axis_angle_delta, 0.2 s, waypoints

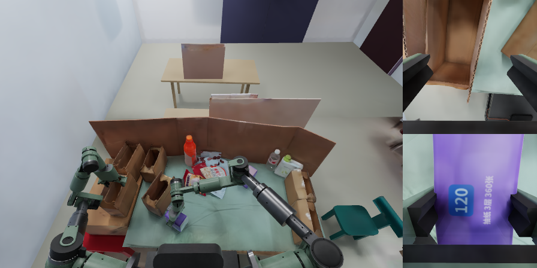R 290 126 97, 8 14 -99, 84 -54 -1, 59. L 414 457 270, 1 0 -100, 4 -100 1, 75. Camera -77 -31 1254, 67 0 -75, -1 -100 -1

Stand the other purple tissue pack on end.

right position: -1.0 -3.7 0.0; rotation: -0.28 -0.64 0.72 0.3; gripper: 1.8
left position: -0.1 -0.2 0.0
